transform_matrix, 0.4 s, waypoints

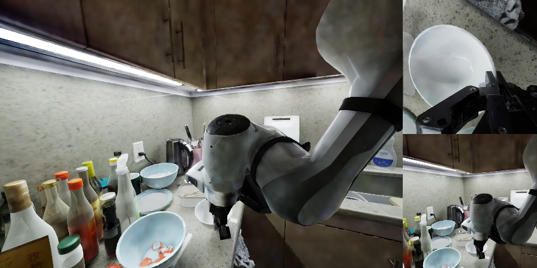R 532 160 238, 34 -21 -92, -80 45 -40, 5. Camera 261 405 571, 79 -59 -15, -60 -80 -5
matrix: -0.498 -0.800 0.336 0.532 -0.867 0.450 -0.215 0.160 0.020 -0.398 -0.917 0.238; gripper: 0.005

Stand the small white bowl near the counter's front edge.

matrix: -0.495 -0.798 0.345 0.539 -0.869 0.454 -0.196 0.167 0.000 -0.397 -0.918 0.217; gripper: 0.000
